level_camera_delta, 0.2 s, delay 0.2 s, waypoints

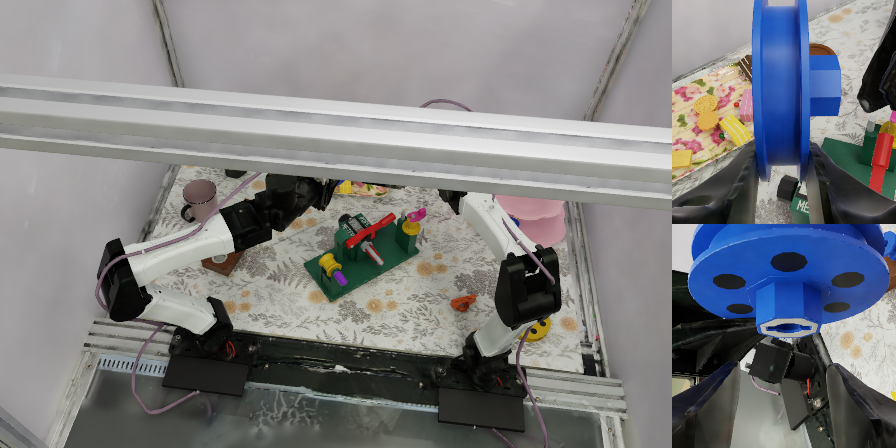R 59 913 855, -94 13 31, 29 80 53, 45. L -12 913 853, 59 5 81, 80 11 -59, 22. Camera 1262, 0 78 62, 100 0 0

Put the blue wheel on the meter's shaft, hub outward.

R482496516502503502499 L500501500500500499479
